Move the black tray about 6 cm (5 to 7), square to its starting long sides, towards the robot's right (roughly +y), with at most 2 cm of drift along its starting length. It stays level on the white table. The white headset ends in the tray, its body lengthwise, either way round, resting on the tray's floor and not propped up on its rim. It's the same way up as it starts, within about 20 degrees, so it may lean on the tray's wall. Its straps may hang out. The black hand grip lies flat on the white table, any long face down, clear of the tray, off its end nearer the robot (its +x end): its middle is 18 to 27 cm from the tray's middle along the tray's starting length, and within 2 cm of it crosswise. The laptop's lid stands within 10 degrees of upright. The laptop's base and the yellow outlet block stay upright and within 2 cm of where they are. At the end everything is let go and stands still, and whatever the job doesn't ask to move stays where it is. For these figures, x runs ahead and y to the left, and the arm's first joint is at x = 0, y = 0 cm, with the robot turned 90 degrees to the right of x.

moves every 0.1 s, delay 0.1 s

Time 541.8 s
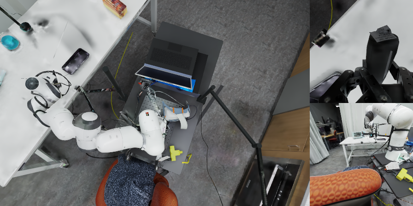C575 R308797355477594526406486470047e414707266

R501542497499522512490
R502536497500517508490
R504532497500511505490
R504523497500506502490
R503517497500504502490
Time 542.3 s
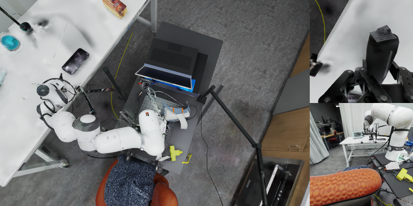C575 R308812355473591530404475488047e411715265

R502511498500503501490
R501507498
R501505498
R500503498
R500502498499502502523
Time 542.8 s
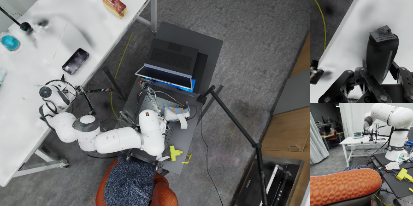C575 R308816354473591531404475490047e411717265

R500502498499502502523
R500502498499502501523
R501502498499502500517
R504496495499501500507
R506488493
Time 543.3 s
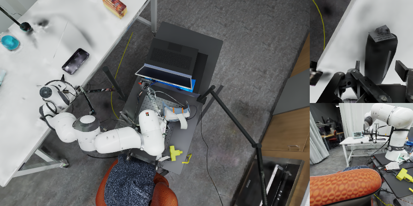C575 R308816354472591531404474491070e411717264

R513466488
R521446481
R530445493497504500500
R537453506494507500500
R543467519492509499500
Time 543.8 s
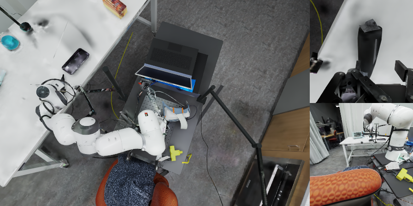C575 R308803354469589533405470493069e413710262

R543480530491511499492
R540487534490511499492
R535491535490511500493
R527493524491508500500
R523492523491508501500
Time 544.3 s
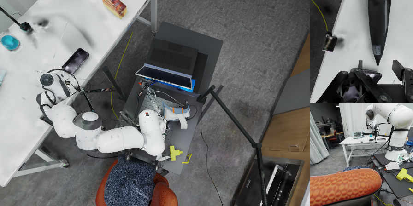C575 R320796368471591531406468507061e415703267

R521491523491509501500
R521490527490510502500
R517491521491508502500
R516490524491508502492
R516489526491508502492
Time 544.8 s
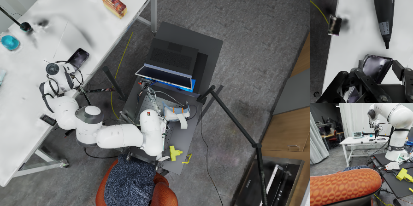C575 R327794381472592529408466521060e416701274

R518488531490510503493
R514490524492507502500
R515489526492508502500
R515490527491508502500
R515490529491509503500
